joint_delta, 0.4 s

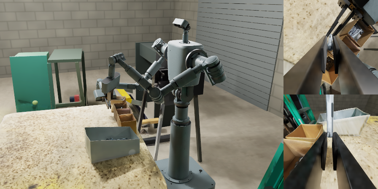R joints 135 -96 -77 -54 57 99 -86, 569 -29 164, -1 94 -35, 100 1 1, 8. L joints -148 -99 139 -75 -52 100 -10, 567 5 241, 0 -35 -94, -80 -57 21, 9. Camera 938 1679 887, -32 -88 -34, -94 34 0

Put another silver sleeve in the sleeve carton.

R501500501500502499503492 L446508465488462555487497
